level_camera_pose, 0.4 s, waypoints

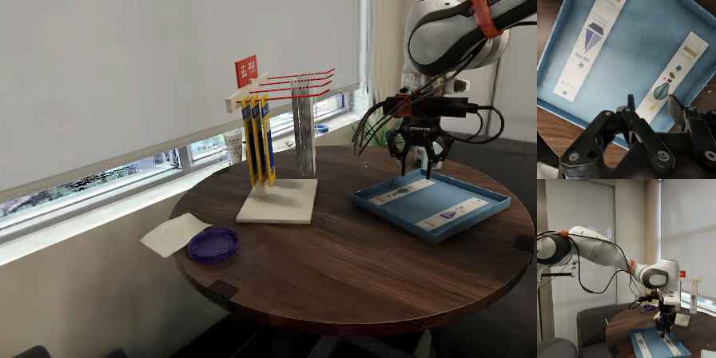R 300 329 732, -3 100 -5, -87 0 49, 47. Camera 386, -4 39 92, 100 9 0
R575582433497600495413500549047

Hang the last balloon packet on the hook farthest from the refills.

R574581438500600500403500476047
